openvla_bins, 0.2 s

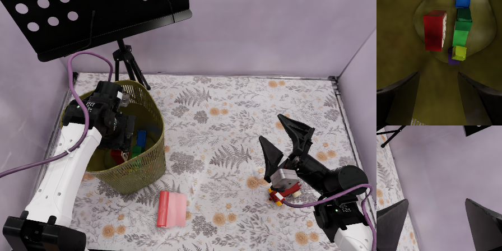R 209 14 640, -77 -61 20, 31 -63 -71, 86. L -217 62 753, -9 20 98, 99 12 6, 56. Camera 873, -1 -48 -87

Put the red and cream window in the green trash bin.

128 128 128 128 128 128 254 129 111 98 152 136 122 163
